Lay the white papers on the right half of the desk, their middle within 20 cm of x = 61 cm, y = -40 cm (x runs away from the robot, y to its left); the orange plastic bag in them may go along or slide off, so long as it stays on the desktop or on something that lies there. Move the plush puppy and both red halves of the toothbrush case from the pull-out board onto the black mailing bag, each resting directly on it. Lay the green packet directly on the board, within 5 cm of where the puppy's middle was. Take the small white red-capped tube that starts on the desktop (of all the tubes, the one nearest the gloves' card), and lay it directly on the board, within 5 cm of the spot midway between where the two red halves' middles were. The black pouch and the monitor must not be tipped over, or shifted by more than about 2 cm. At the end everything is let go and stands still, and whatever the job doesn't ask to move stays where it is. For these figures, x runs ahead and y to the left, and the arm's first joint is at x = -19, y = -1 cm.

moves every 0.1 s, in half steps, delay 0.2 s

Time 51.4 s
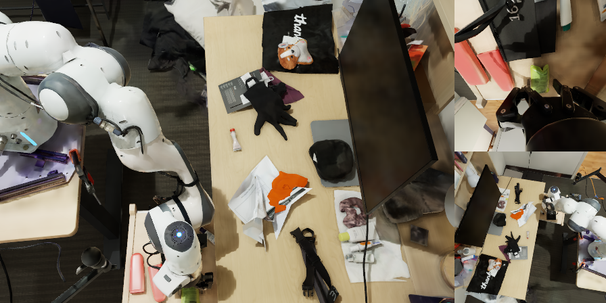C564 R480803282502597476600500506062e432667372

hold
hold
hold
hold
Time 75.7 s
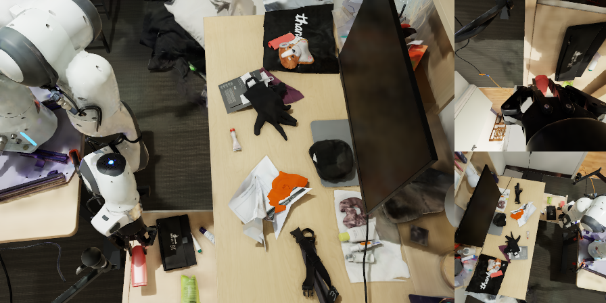C564 R446782315508591459598500519037e420632385

R561384660498462501490
R563392658498462500490
R565398661500460500490
R567410661500460500490
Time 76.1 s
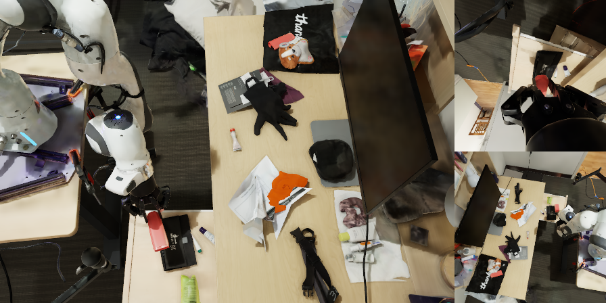C564 R457770335515589458593501535037e415623405

R568420664500460498490
R569434668500458498490
R569446668502458499490
R570458666502458500490
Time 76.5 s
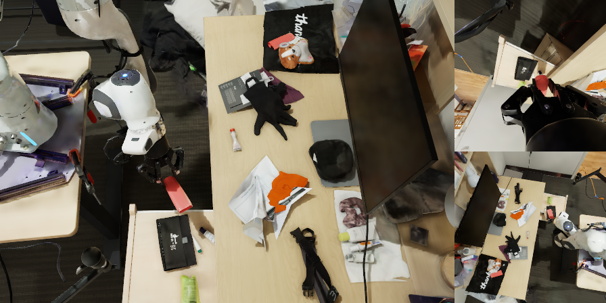C564 R469759359525588460584501555037e405618424

R574466665502458499490
R581472663500458498490
R585480662499458498490
R588486658497458497490
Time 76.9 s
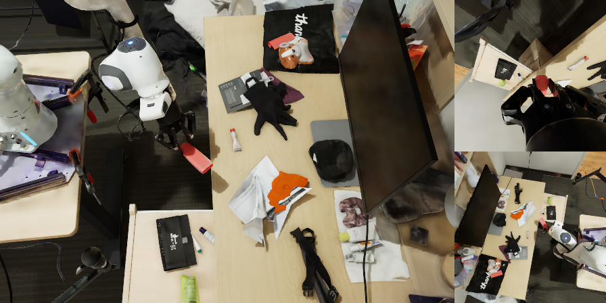C564 R481755387536587467567500574037e396618437

R592490659497458497490
R593496664496456499490
R594496666496456499490
R596496667495454497490
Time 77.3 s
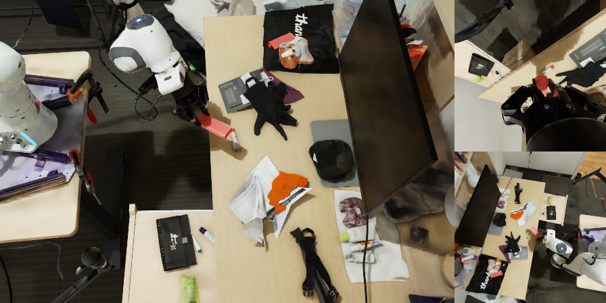C564 R491754408544586474553499585037e393620443

R598494669495454497490
R598496669497454497490
R600496669497454497490
R602498668497456495490
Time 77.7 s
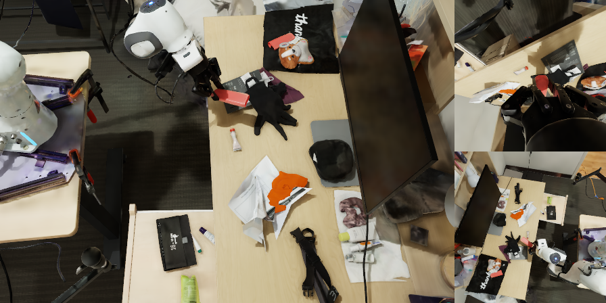C564 R503754433550585483532500595037e394625449

R607498667497456495490
R608500667497454495490
R608502669500454494490
R609504672500454494490
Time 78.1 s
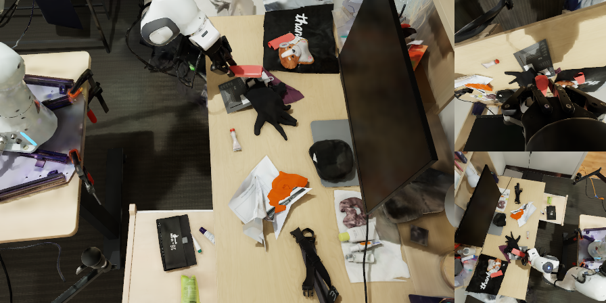C564 R515756457555583494511500599037e399632452

R611506672500454494490
R613508675500454494490
R614510679500454492490
R614512679502454492490
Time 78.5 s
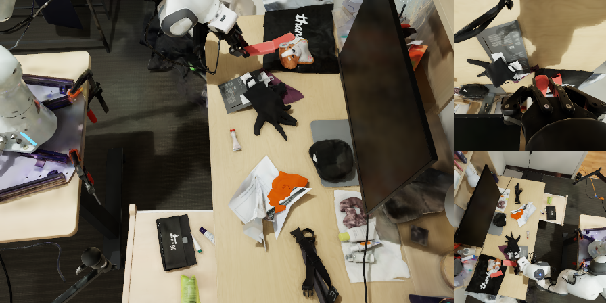C564 R527759481556582506489500599037e406642453

R615512682502454490490
R612516670502456490490
R608520661502458490490
R592534624502468490490
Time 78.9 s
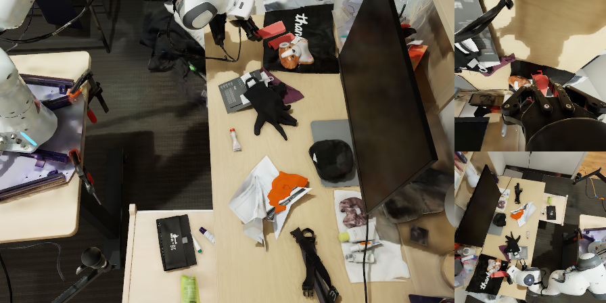C564 R540765506554582520467500594037e416660452

R579540596502478490490
R562528573505484489490
R539522557504488491490
R522518545502490490490
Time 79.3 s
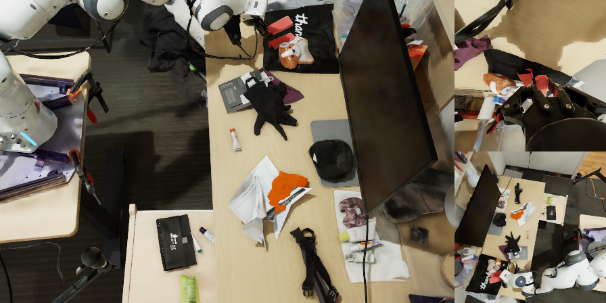C564 R548775513553582524460500591037e421677450

R514512536502490492490
R512494536501492494490
R512478534501492494490
R510472533501494494490
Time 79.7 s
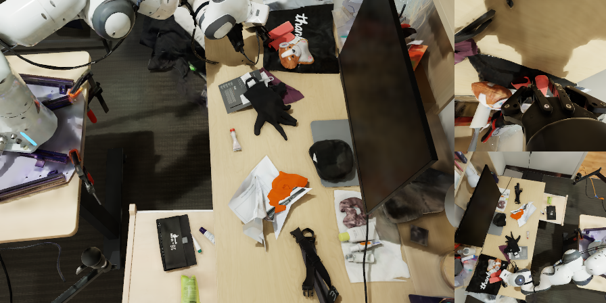C564 R549783514554580525458500591037e422688448

R508470533501494496490
R507470531501494496490
R507470531501494496490
R506474526500494498514
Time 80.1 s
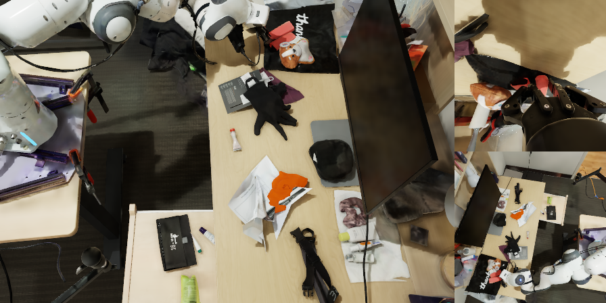C564 R550783515555580526458500591036e422690447

R503478521499494498507
R500486515499496498507
R498494508
hold
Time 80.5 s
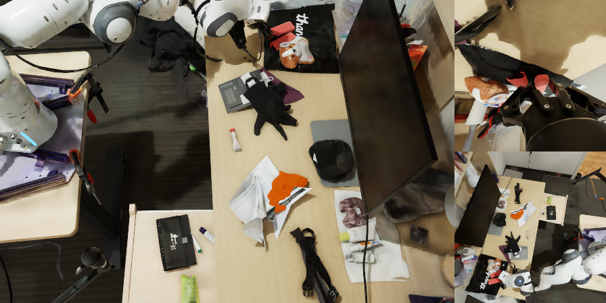C564 R551779519555579527456500590043e422691447

R499504498
R501502496
R501500494
R501498496
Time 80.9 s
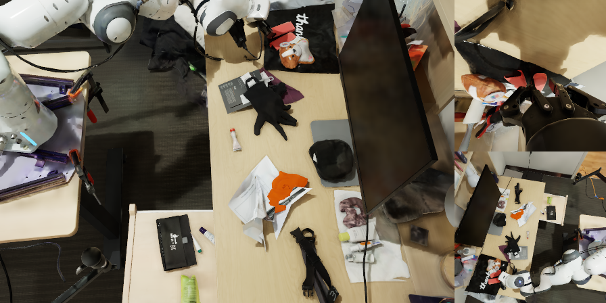C564 R550779519555579528455500589043e422691448

hold
hold
hold
hold
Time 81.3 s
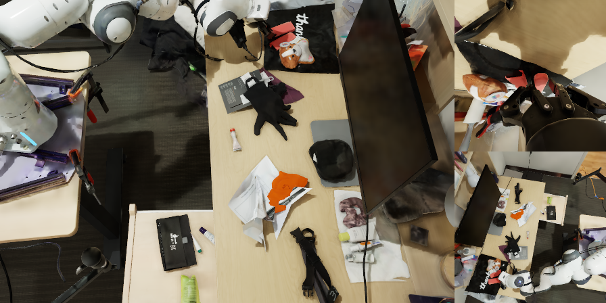C564 R550779519555579527455501589043e422691448

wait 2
R489476493
R479454486
R466428456499510506500
R452408428497518512500
R445408383495532519500
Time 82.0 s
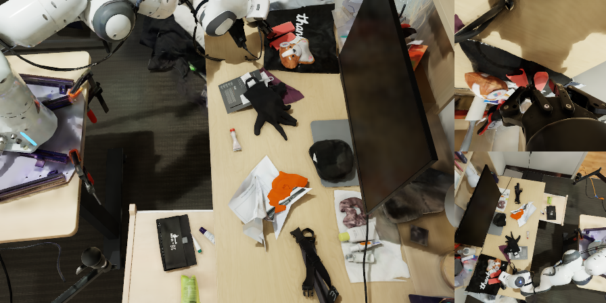C564 R550776518557578527456501590043e421684449

R439416349494544523500
R433428324495554528500
R427442315494558532500
R418452317498562532500
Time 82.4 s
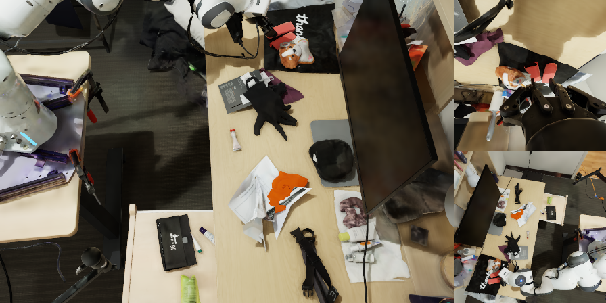C564 R549763501556581515472501596043e418665451

R415458322502566532500
R407468328505574530500
R403476335507578529500
R401486345508582525500
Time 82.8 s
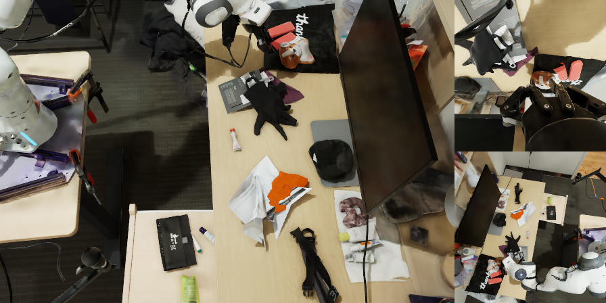C564 R544756472547588497504502600043e413649451

R400494355511584521500
R402502366512584519495
R402508374512586517495
R404510381513586516500
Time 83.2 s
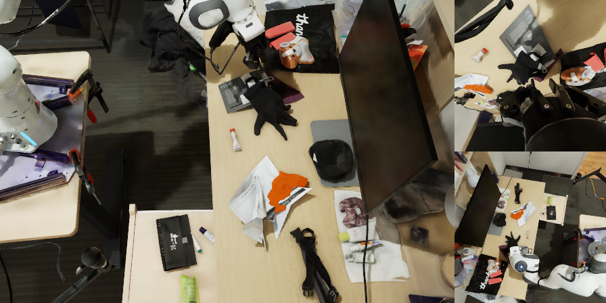C564 R534753448535592482544501590041e408642451

R406512383515586514500
R407514388516584512500e493466480
R408516388516584510500
R413530396516580508500
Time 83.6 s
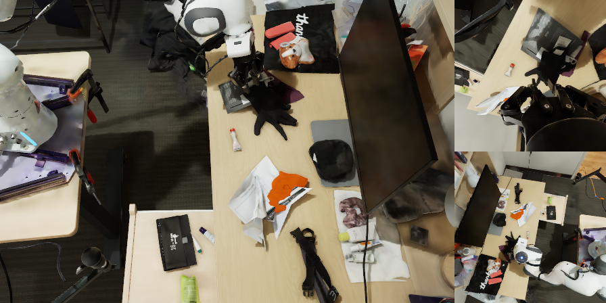C564 R524753427521594474578500563038e406639451

R420546401516574508500
R439564429515554508500
R458576454511534507500
R475564485509518506500
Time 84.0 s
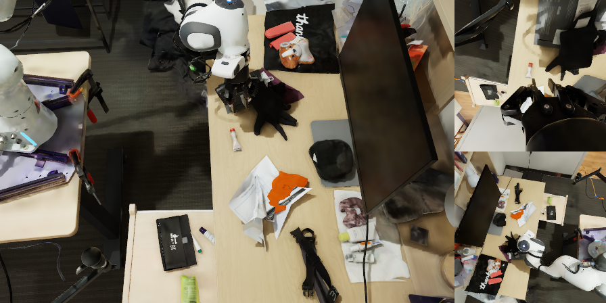C564 R515757410510596473595499530038e408638449

R483550504507508504500
R490536514505504503500
R494526515
R497522514
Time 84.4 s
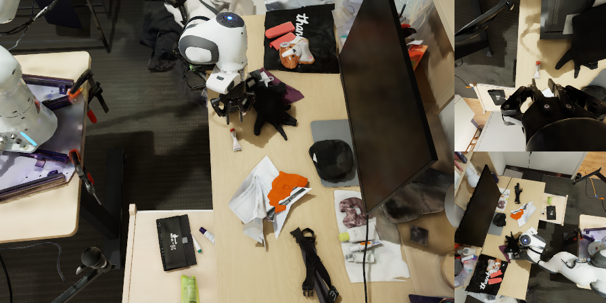C564 R512762407506597475597500524038e410639447

R497520514
R498518510
R500512506
R504506501
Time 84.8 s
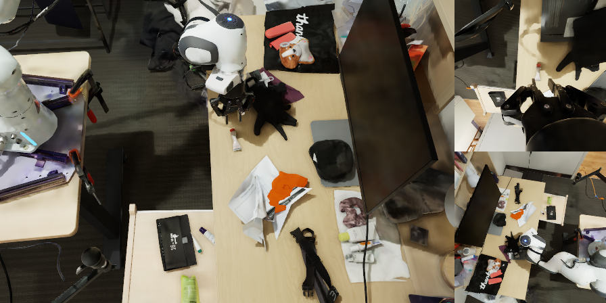C564 R511764408505597476597501523038e410639447

R504502499
hold
hold
hold
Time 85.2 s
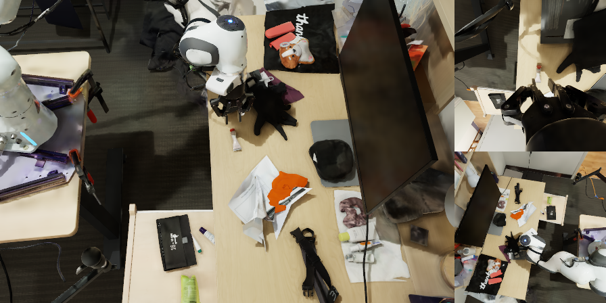C564 R512765408505597477597501523038e411640447

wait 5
R503522497
R504544491499502498500
R508572484
R508590475
R510586476
R512572478
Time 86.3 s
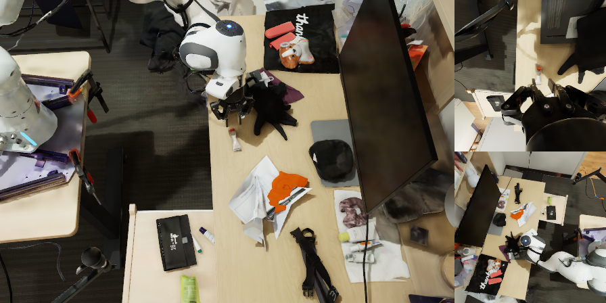C564 R512772407506597477598499521038e413644447

R513554483
R513542489
R512524495
R511512499
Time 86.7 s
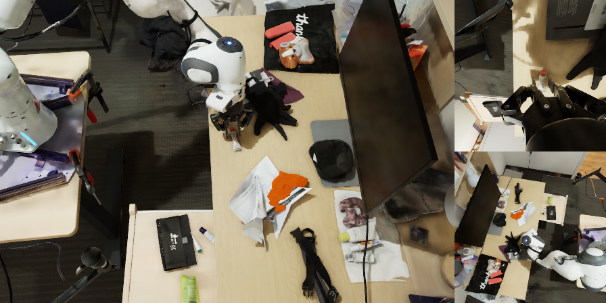C564 R512784404505597475598500520038e418651446

R508502500
R508498502
R506496501
R504498501
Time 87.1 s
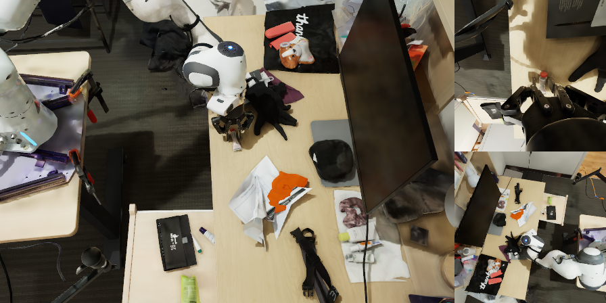C564 R513785404506597475598500520038e419653446

R502498499502496500462
R502498500502498500462
R500498500502500500466
R500498502500500500475
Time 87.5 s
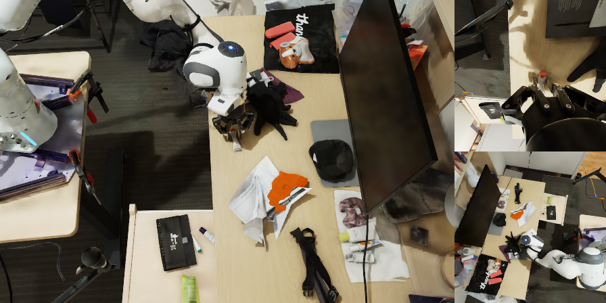C564 R513785403506597476598500522025e419653446

R497498503500500500484
R497498503500500500485
R497498503500500500486
R497498503500500500486
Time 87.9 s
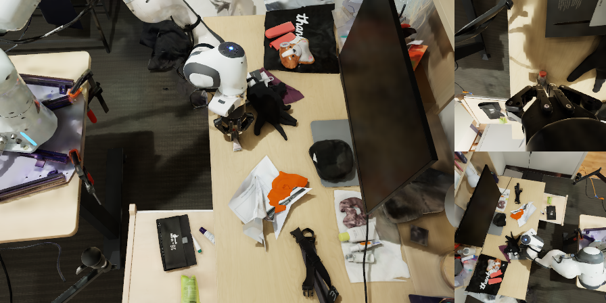C564 R514785404506597476598499522015e419653446

hold
hold
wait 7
R497498497
R497498495
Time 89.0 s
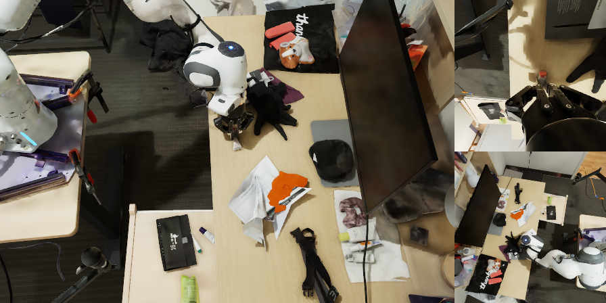C564 R513785404506597476597499522015e419653446

R497498495
R497498495
R499498496
hold
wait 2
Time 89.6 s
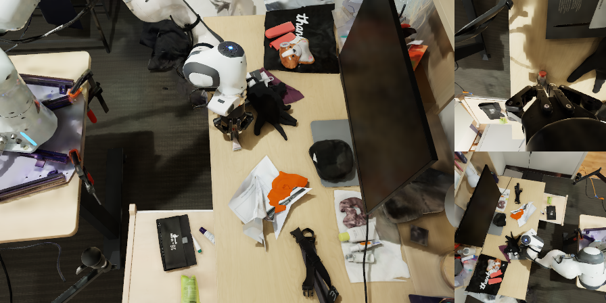C564 R513785404506597476598500522015e419652446

R500472498
R500446498
R487418478500498502490
R471400460500496502490
R436428418499490506490
R409460384500486506490
